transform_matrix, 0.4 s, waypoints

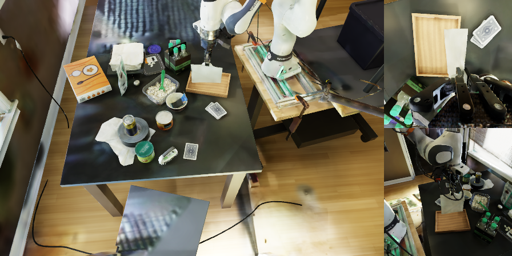R 400 -11 223, 0 1 -100, 40 92 1, 9. Camera 743 920 1121, -15 -53 -83, -96 27 0
matrix: -0.916 0.402 -0.002 0.400 0.402 0.916 0.006 -0.011 0.004 0.005 -1.000 0.223; gripper: 0.009

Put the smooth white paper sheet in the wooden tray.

matrix: -0.896 0.444 -0.006 0.392 0.444 0.896 0.000 -0.017 0.005 -0.002 -1.000 0.202; gripper: 0.000
